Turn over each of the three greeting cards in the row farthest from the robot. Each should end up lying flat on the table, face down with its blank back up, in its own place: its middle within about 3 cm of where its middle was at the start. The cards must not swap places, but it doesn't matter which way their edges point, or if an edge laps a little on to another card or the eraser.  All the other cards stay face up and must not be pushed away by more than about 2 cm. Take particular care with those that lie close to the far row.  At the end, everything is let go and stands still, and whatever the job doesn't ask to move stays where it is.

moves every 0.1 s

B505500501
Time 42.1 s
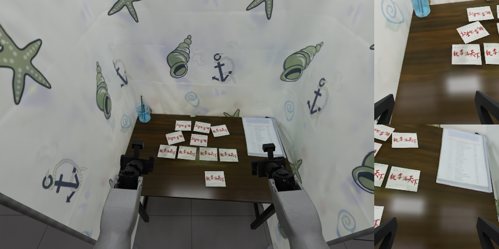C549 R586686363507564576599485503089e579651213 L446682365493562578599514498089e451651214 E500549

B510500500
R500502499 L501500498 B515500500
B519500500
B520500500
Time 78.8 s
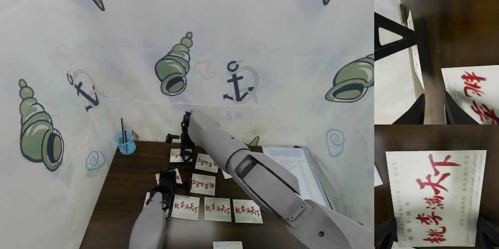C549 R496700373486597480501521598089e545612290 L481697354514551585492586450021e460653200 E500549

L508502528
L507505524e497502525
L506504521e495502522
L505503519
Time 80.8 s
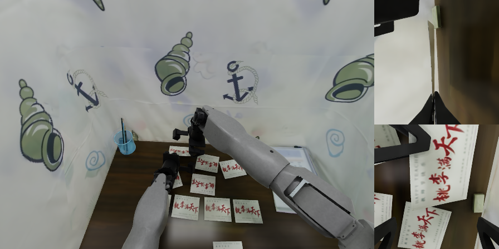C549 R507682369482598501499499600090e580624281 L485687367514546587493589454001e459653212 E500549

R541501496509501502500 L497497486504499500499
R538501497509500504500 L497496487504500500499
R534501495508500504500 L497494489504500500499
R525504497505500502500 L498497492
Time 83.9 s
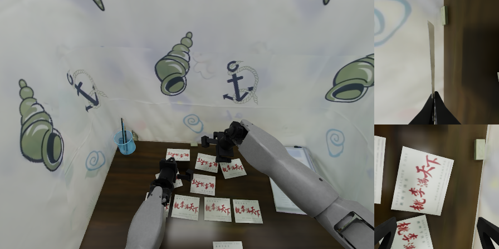C549 R532683366472594519500480598090e604631263 L483682359515537592497593463001e456653201 E500549

L507500500500500491499e501501500
L508499500500500490499e501501500
L509498500500499488499e502501501
L510498501500499487499e502501501
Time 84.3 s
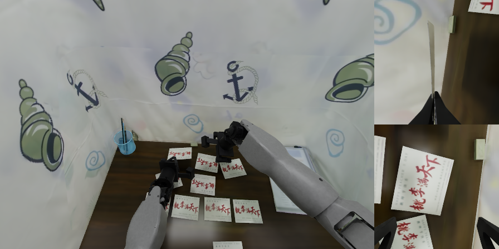C549 R532683366472594519500480598090e604631263 L485681359519534592512592463001e456653201 E500549

L511498501499499485499e502502501
L511496501499499483499e502502501
L511494501500498482499e502501501
L511494502500498481499e502502501
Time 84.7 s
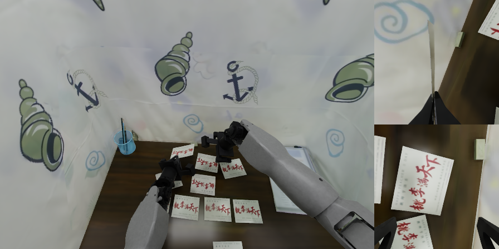C549 R532683366472594519500480598090e604631263 L488679359524531592531588463001e456653201 E500549

L510493502500497480499e502502501
L510493502499497478499e503502501
L510493502499497477499e503502502
L509492503499496477499e503502502
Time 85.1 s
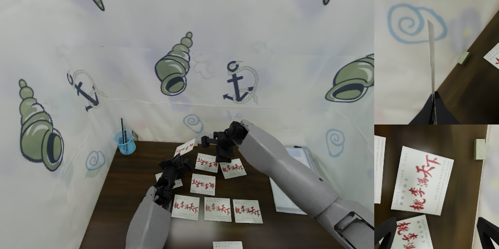C549 R532683366472594519500480598090e604631263 L491675359528523593561571464001e457653202 E500549

L507492504499495477499e503502502
L506492504498495476499e503502502
L504493504498495475499e503502502
L502494504498494474499e502502502
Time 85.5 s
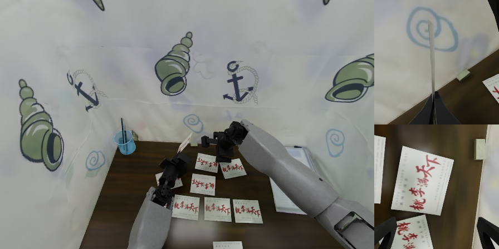C549 R532683366472594519500480598090e604631263 L491671361527516595584545469001e457653202 E500549

L502495504497494474499e503502502
L501496503496494474499e503502502
L499497504496493474499e503502502
L499499503496493474499e503502502
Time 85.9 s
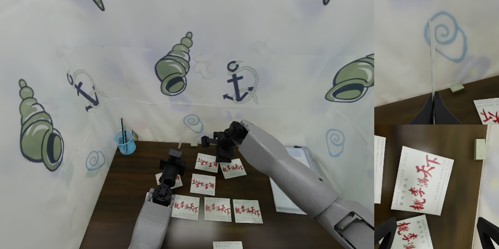C549 R532683366472594519500480598090e604631263 L490669362523512597597509476001e458653202 E500549

L499500503495493474499e503502502
L498503503494493474499e503502502
L498505503494493474499e503502503
L499506503493493475499e503502503
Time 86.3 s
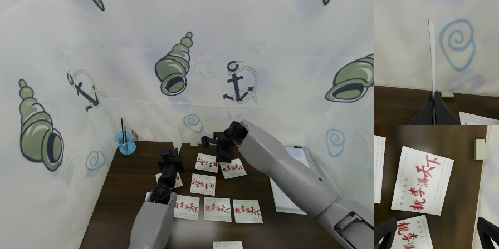C549 R532683366472594519500480598090e604631263 L487670363517513598595471488001e458653203 E500549

L500508502493493475499e503502502
L501509501493493475499e503502502
L501511500492493476499e503502502
L502512500492494477499e503501502
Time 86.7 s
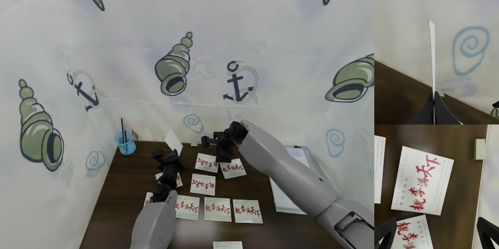C549 R532683366472594519500480598090e604631263 L486673363512519597580440502001e459653203 E500549

L504512500492495478499e503502502
L505513499492495478499e503502502
L507513498491495479499e503501502
L508513498491495480499e503501502
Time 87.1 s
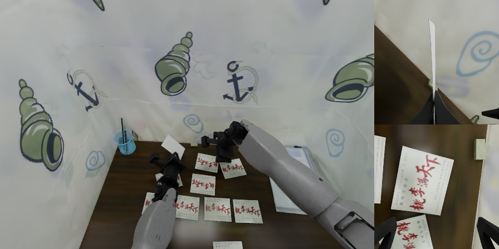C549 R532683366472594519500480598090e604631263 L487678362512527596558420516001e460653203 E500549

L509512498492496481499e503502502
L509510498493497482499e502502502
L509511498492497483499e502501502
L510511497492497484499e502501502
